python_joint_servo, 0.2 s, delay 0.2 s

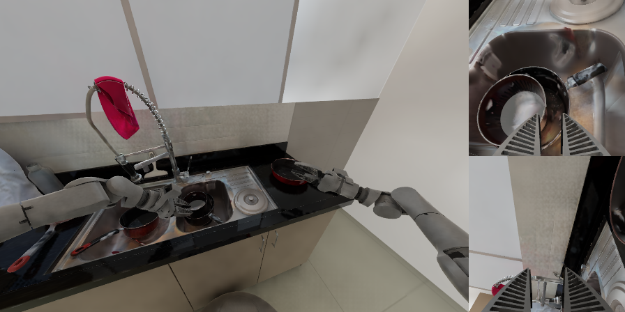R joints -31 -49 1 -56 84 -73 57, 590 -283 181, 58 81 9, 18 -1 -98, 45. L joints 67 87 0 -119 -43 29 -31, 490 255 -6, 42 -43 -80, -86 -48 -19, 29. Base. Camera 51 26 559, 87 0 -50, 0 -100 0
right.servo_j([-0.548, -0.858, 0.010, -0.969, 1.462, -1.273, 0.997])
right.gripper.move(0.045)
left.servo_j([1.175, 1.515, -0.001, -2.081, -0.743, 0.509, -0.533])
left.gripper.move(0.029)
base.move(0.000, 0.000, 0.000)

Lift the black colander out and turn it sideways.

left.servo_j([0.906, 1.303, 0.251, -2.059, -0.520, 0.604, -0.608])
left.gripper.move(0.030)
base.move(0.000, 0.000, 0.001)
